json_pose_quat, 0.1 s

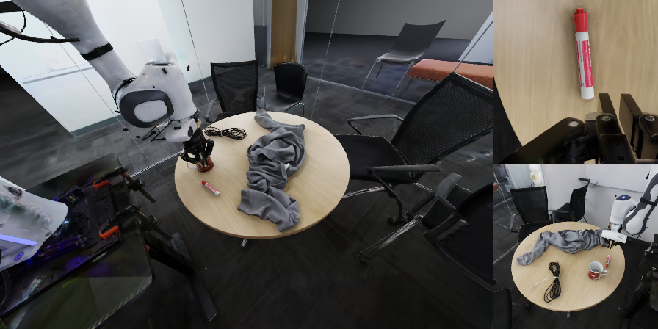R 457 -34 163, 0 0 -100, 100 2 0, 13. Camera 341 -501 589, 39 57 -72, 76 -64 -10
{"arm": {"position": [0.457, -0.034, 0.163], "rotation": [0.001, -0.700, -0.714, 0.001], "gripper": 0.013}}

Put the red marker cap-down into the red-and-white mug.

{"arm": {"position": [0.457, -0.054, 0.149], "rotation": [0.044, -0.689, -0.722, -0.041], "gripper": 0.040}}
